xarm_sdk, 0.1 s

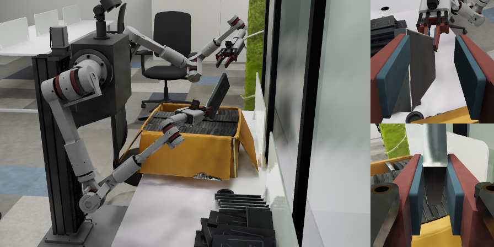R 433 -39 371, 41 91 -10, 90 -42 -8, 13. L 485 149 515, -30 -89 -36, -94 34 -7, 32. Camera 519 -1712 919, -10 93 -34, 99 10 0
right.set_servo_cartesian([432.7, -38.6, 371.2, -141.4, -82.7, 26.7])
right.set_gripper_position(144)
left.set_servo_cartesian([484.9, 149.1, 515.4, -168.6, -68.5, -120.7])
left.set_gripper_position(349)

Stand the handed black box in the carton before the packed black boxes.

right.set_servo_cartesian([430.2, -26.2, 407.4, -209.5, -83.5, 99.3])
right.set_gripper_position(84)
left.set_servo_cartesian([484.7, 151.6, 512.3, -169.4, -68.1, -119.9])
left.set_gripper_position(390)
